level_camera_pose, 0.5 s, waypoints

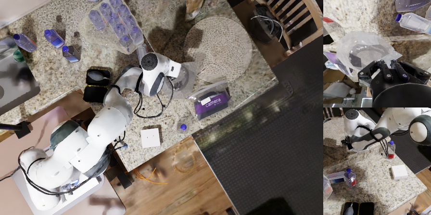R 52 1359 342, 30 94 16, -45 -1 89, 22. Camera 1570, 0 99 11, 100 0 0
R513840336530594516455499589022

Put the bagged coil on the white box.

R495841283534594497507500600000
